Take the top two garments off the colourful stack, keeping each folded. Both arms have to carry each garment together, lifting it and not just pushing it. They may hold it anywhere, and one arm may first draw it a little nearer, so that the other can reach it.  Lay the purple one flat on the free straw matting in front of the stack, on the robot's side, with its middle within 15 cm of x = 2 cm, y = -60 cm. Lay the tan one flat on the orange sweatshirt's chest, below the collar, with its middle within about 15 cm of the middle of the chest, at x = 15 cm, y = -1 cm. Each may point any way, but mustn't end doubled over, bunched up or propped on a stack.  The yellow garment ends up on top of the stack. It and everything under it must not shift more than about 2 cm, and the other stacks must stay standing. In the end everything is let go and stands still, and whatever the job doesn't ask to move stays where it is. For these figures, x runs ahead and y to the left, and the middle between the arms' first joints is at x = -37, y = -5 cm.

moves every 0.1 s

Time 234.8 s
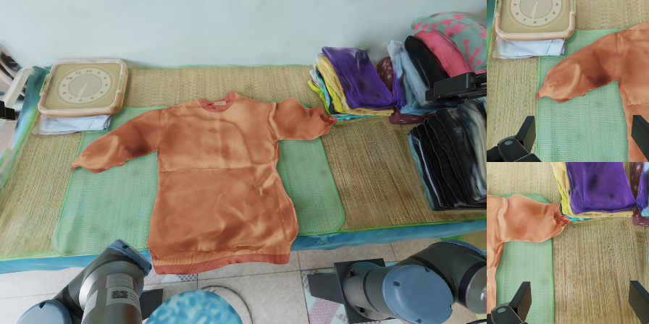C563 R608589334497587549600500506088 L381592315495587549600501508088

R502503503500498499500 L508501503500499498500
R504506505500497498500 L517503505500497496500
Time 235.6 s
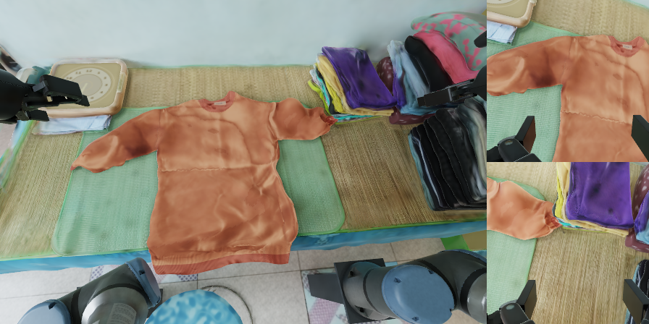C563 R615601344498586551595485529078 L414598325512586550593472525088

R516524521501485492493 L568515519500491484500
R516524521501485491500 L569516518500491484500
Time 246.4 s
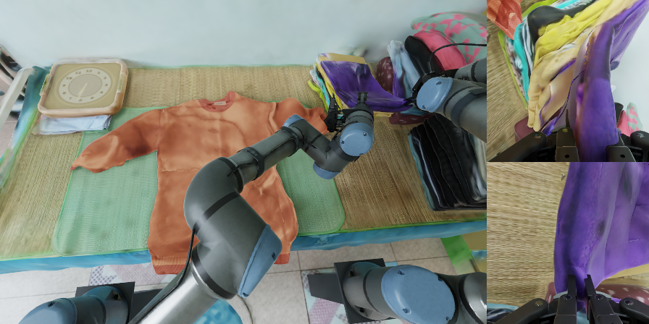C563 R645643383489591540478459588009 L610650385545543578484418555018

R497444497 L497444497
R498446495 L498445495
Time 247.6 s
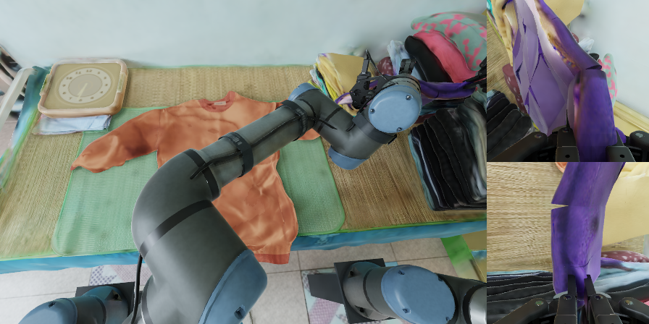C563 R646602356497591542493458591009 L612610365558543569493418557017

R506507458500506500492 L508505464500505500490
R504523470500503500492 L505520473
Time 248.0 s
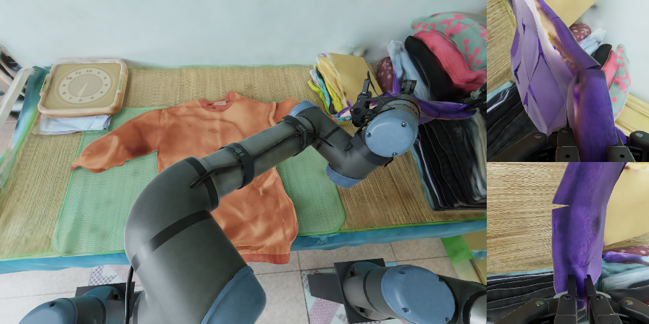C563 R648610346498591542497458591009 L614616356560543567495418557017

R502562488 L502565488
R502561482 L502564481
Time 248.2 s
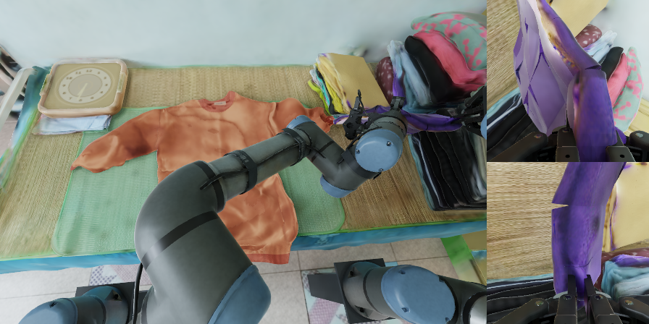C563 R648624343498591542497458591009 L614630353560543567495418557017

R502553475 L502555474
R503543459498500499492 L503546458498500500490
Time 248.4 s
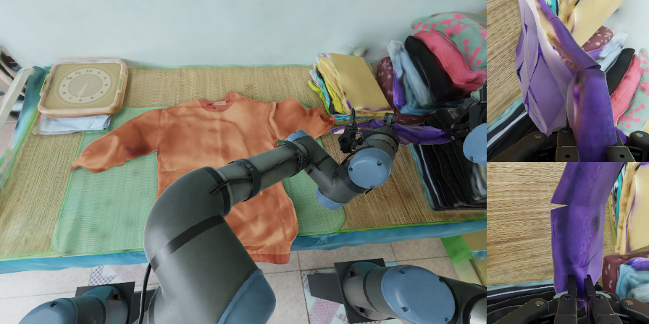C563 R649633338498591541497459591009 L614640347560543567495418557017

R504540449 L504543448497500500490
R505537446496500499492 L505541444496500500490
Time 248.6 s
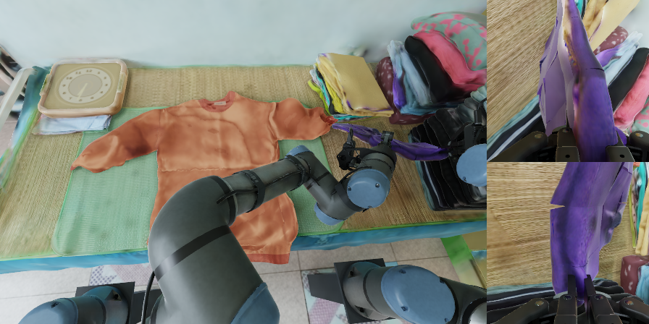C563 R649641328499592540496460592009 L615648337560545566495420559017

R504538450496500500492 L504538449496500499490
R503540459495500500492 L503542459495500499490
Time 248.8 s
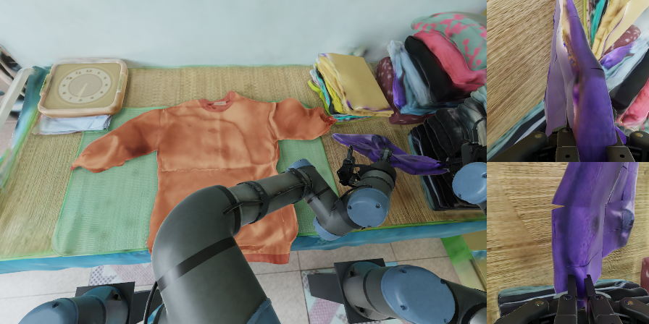C563 R650648319499593537496463593009 L616655328561547565495421562017

R503543466496500500492 L503547464495500500490
R503544475495500500492 L503548472495500500490
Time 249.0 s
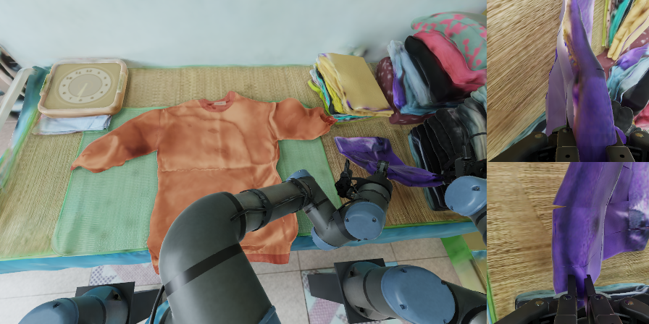C563 R651656313499594534496466594009 L617663322561549563495423564017

R502544477494500499492 L502549474495500500490
R502542482494500499492 L501545481495501499490
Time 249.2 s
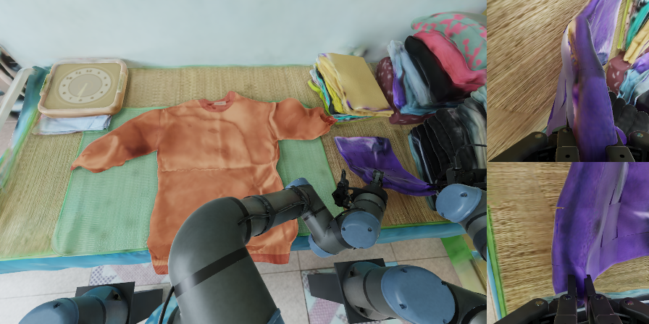C563 R651664309499595530496470595009 L617672318561550562495425566017

R501539485495500499492 L501542483495501499490
R501534490496500500492 L501537488495500499490
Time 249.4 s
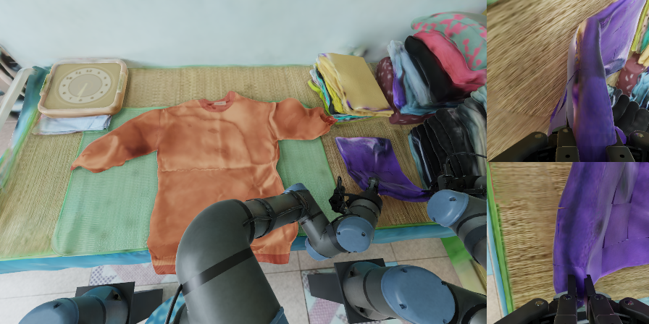C563 R651669307500596528496472596009 L617677316561551560495427568017

R501530492496500500492 L501534490495500500490
R501521496497500500492 L501525495497500500490
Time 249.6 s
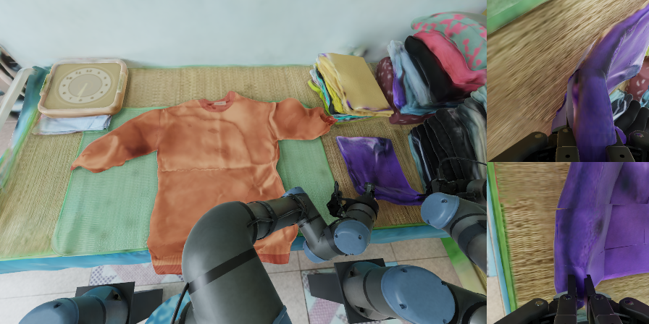C563 R651676305500597525496475597009 L617685313561554558494430571017

R501514497 L501516497
R500506499 L500507500
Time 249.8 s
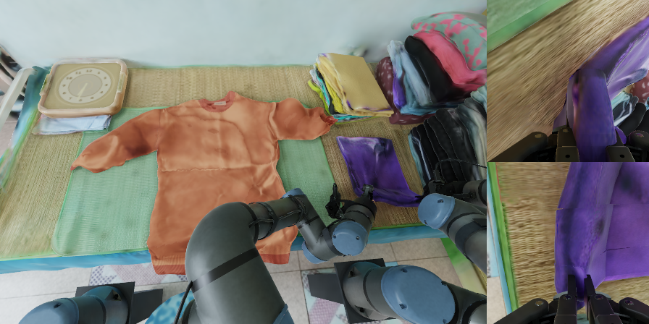C563 R652678305500597525496475597009 L617687313561554558494430571017

R500503499 L500503500
hold
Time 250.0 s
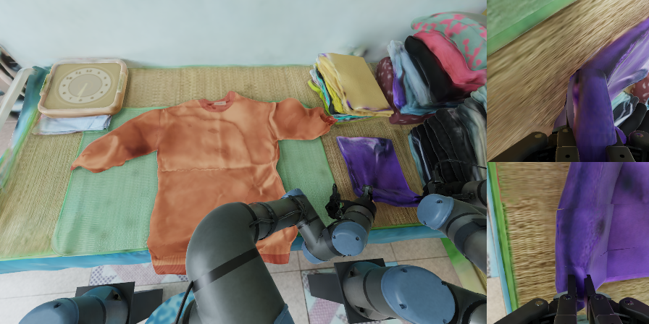C563 R652678305500597525496475597009 L617687313561554558494430571017

hold
hold
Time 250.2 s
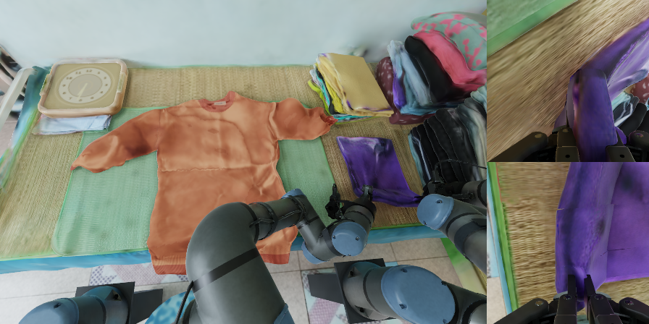C563 R652678305500597525496475597009 L617687313561554558494430571017

hold
hold
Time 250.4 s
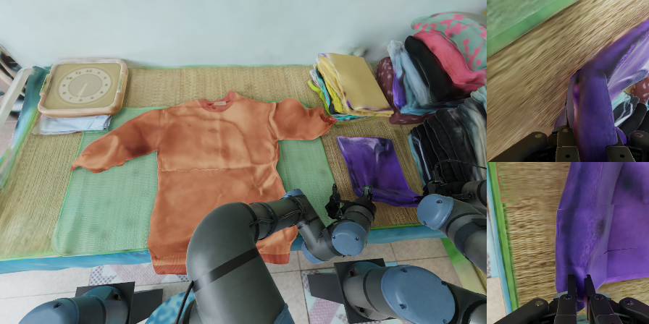C563 R652679305500597525496476597009 L617688313561554558494430571017

hold
hold
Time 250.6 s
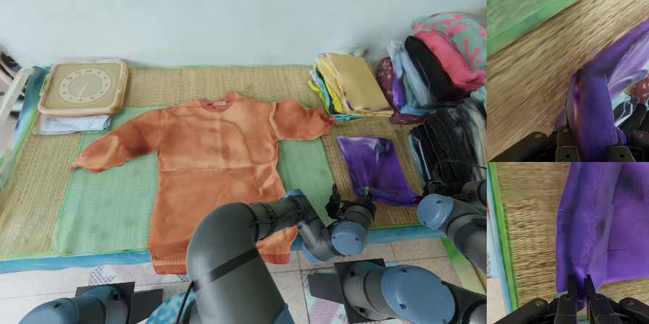C563 R652679305500597524496476597009 L617688313561554558494430571017

hold
hold
L500499500499500500514
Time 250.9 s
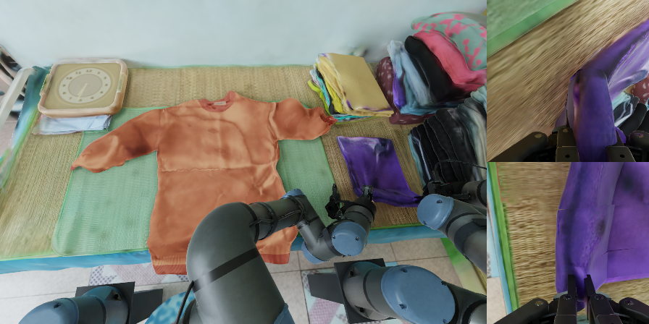C563 R652679305500597524496476597009 L617688313561554558494430571017

L499498500
R500501500 L498496500499500500530
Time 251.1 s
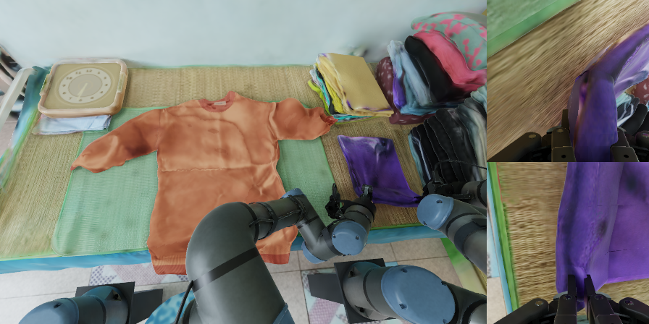C563 R652679305500597524496476597009 L617688313561554557494431572029

R500502500 L496494500500500500522
R500509498 L486491494500500500517
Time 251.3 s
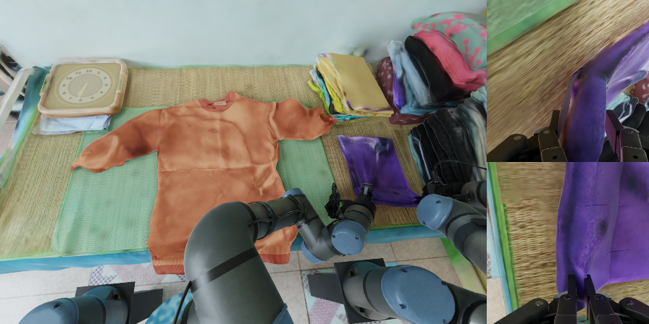C563 R652679304500597524496476597009 L616687313561554557494431572046

R501515495 L476489488500500500505
R501520492 L466485482
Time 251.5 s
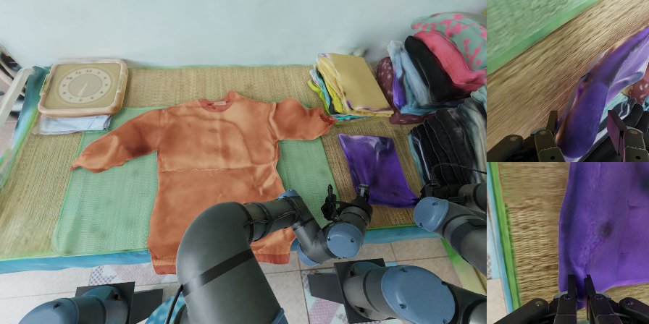C563 R652682304500597524496476597009 L613685311561554557494431572048

R501520491 L463484480
R500514494499500500514 L468479486500500500505
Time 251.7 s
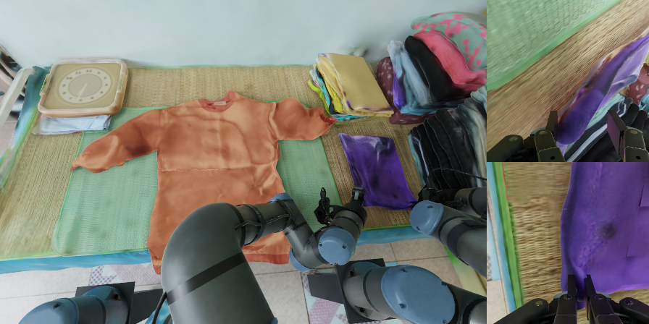C563 R652685302500597525496475597009 L606683307561554557494431572049

R500507495499500500506 L475475494500500500505
R500500498500500500527 L482464506500500500512
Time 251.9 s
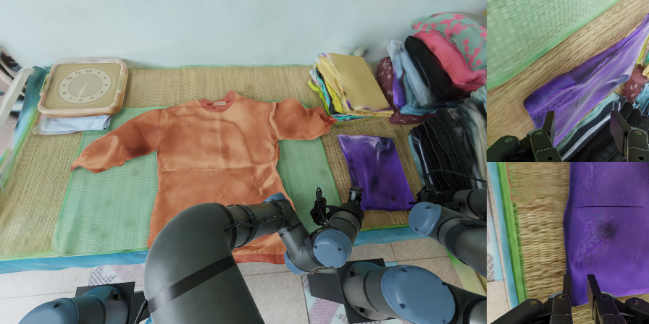C563 R652687301500597524496476597017 L600677306561554557494431572054

R500498500500500500518 L483457513500500500507
R501481507500500500518 L486455521500500500513
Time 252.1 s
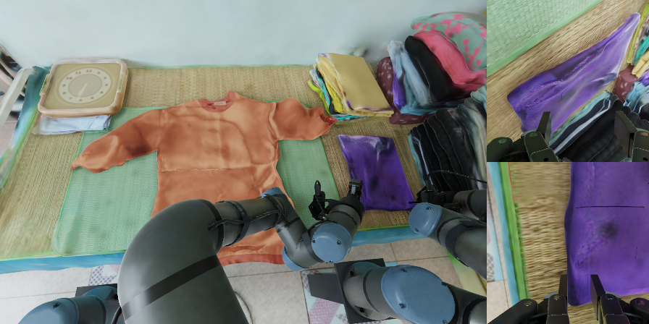C563 R652687301500597524496476597023 L598671308561554558494431572061

R501465512500500500512 L488460523500501500506
R502448522 L492475527501500500511
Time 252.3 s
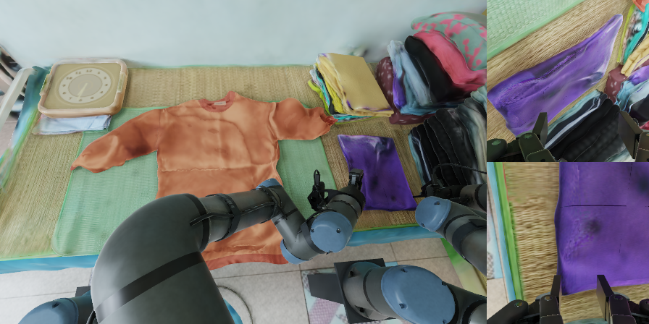C563 R652679304500597524496476597035 L595662313561554557494431572067

R501445527 L495486528501500500505
R501460535 L497496533502499501507
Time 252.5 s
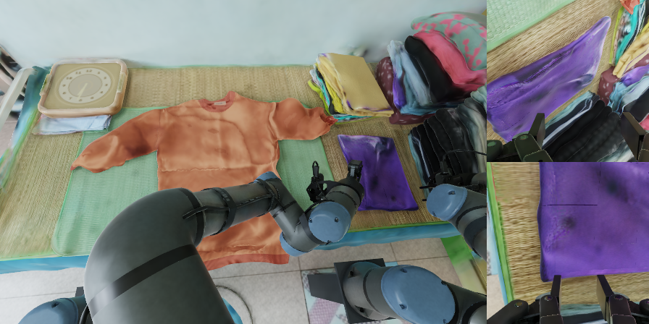C563 R652669309500597524496476597035 L594660319561554558493430571072

R501478537 L497500536502498501500
R501495544502499499500 L496502542504497501500
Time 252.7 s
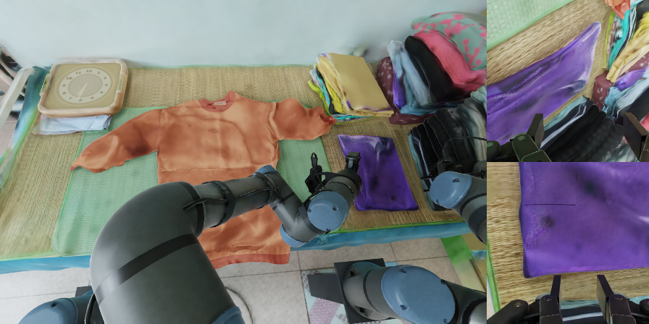C563 R652666316500597524496476597035 L594660326560553560493429570074

R502496550504498499500 L496502545505496501500
R501499559507497499500 L496501551506495501500
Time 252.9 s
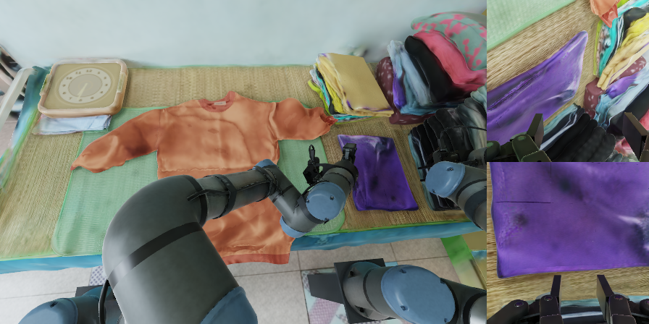C563 R652666323500597526495474596035 L593660332559552562492427568075

R501498565508496500500 L496502554506494501500
R500499573510495500500 L495503559507493501507
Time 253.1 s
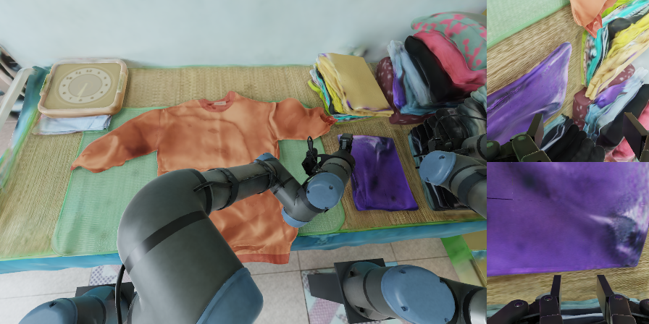C563 R652666338499595532492468594035 L592660345555549568489424564075

R500498577511494500500 L495503559508493502507
R500499579512494500500 L496503551507494502508
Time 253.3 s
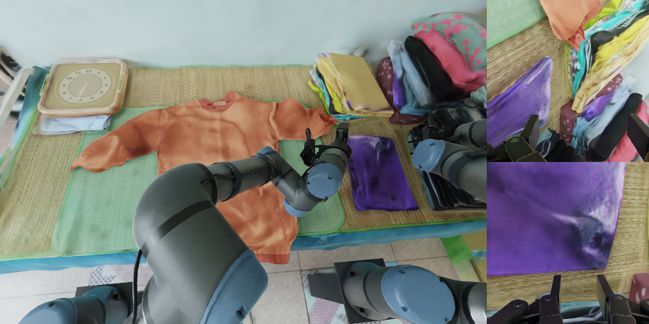C563 R652666352498592539489461591035 L591660356552546572487420559081

R500499579512494500500 L497503541506496501500
R500499579511494500500 L499502522503498501500
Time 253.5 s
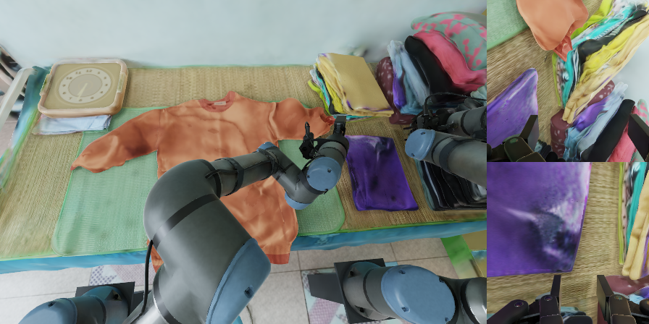C563 R652666367496589546486454588035 L591661363550544575486418556083

R499499579511494499500 L499501509
R500499569510495499500
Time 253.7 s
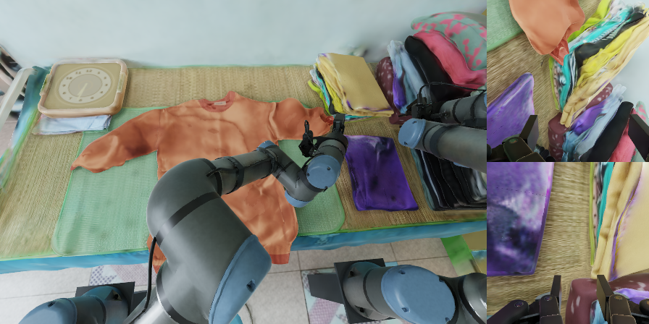C563 R652666381495586551483448584035 L591661364549543576486418556083

R499500558509496499500
R500499532505497500500
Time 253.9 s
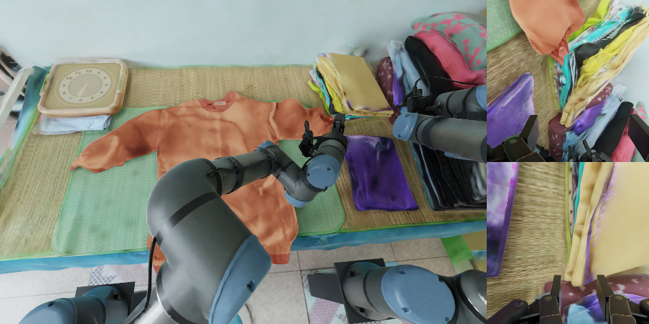C563 R652666390494583556481444581035 L591661364549544576486418556083

R499499514
hold
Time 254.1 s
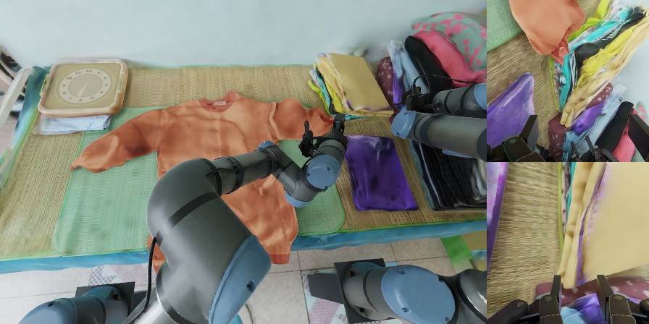C563 R652666392493582556480444580035 L591661364549544576487418556083

hold
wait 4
R500506504
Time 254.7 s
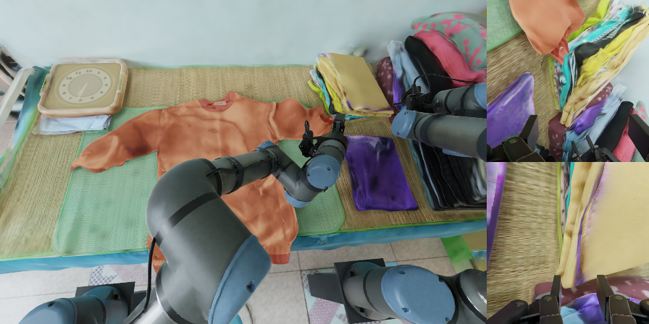C563 R652666392493582556480444580035 L591661364549544576487418556083

R501513507
R501521512
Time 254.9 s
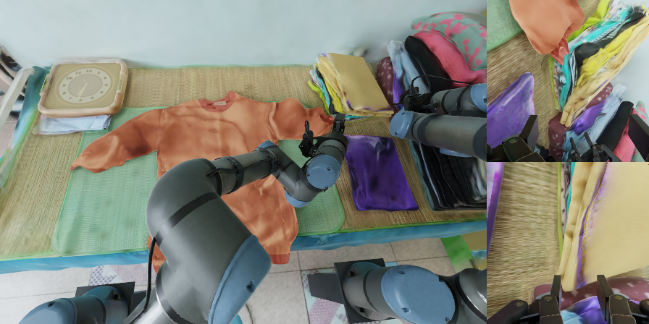C563 R652667393493582556480444580035 L591661364549544576487418556083

R501525514
R500524515
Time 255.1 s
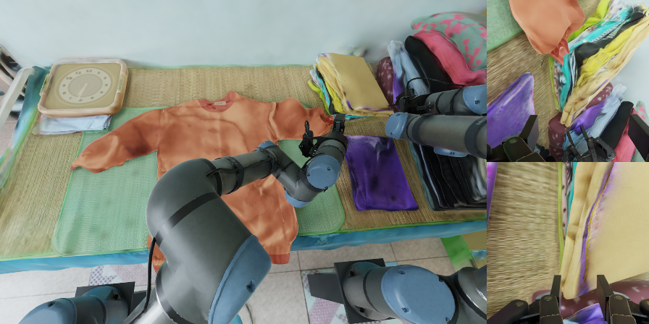C563 R652673396493582556480444580035 L591661364549544576487418556083

R499521514
R499513510
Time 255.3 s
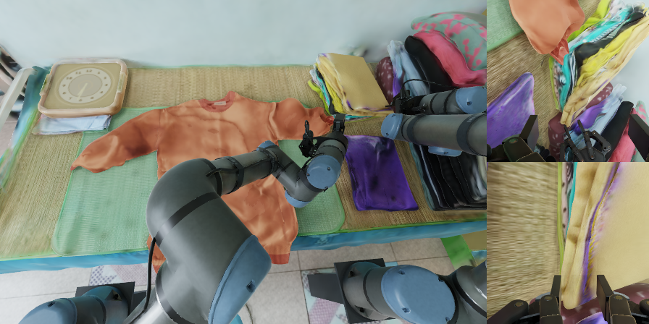C563 R652676398493582556480444580035 L591661364549544576487418556083

R499509507
R500504503500501500485
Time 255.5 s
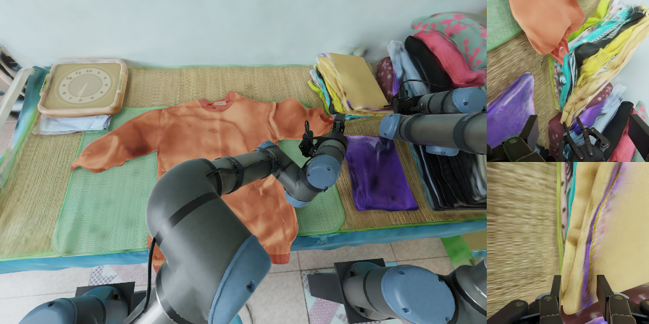C563 R652677400493582556480444580035 L591661364549544576487418556083

R500503502500501500485
R500502501500500500466
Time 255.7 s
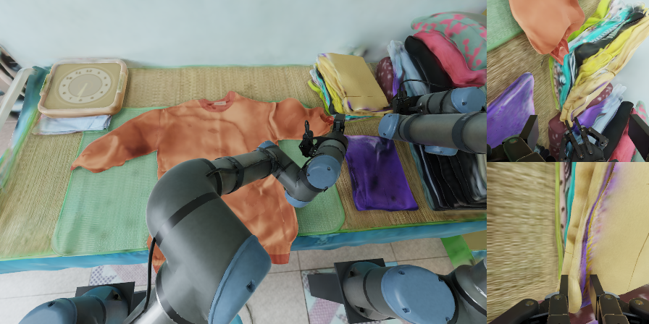C563 R652678400494582556480443580021 L591661364549544576487418556083

R500503500500500500479
R499502500500500500481
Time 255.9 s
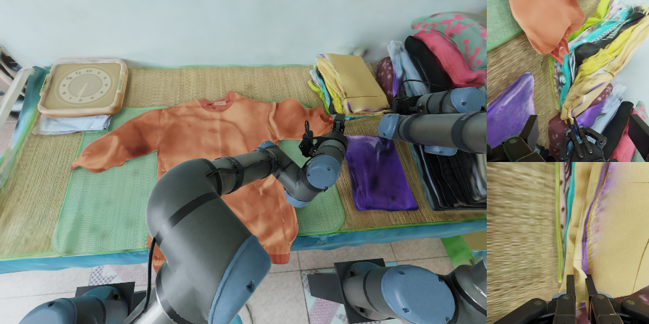C563 R652678400494582557480443580010 L591661364549544576487418556083

R500501499500500500490
R499501499500500500490
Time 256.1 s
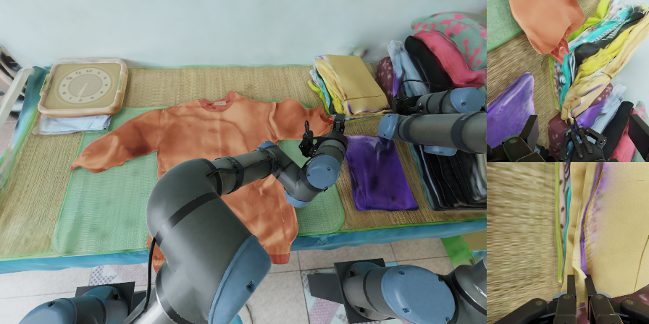C563 R652678400494582557480443580010 L591661364549544576487418556083

R500501499500500501490
hold
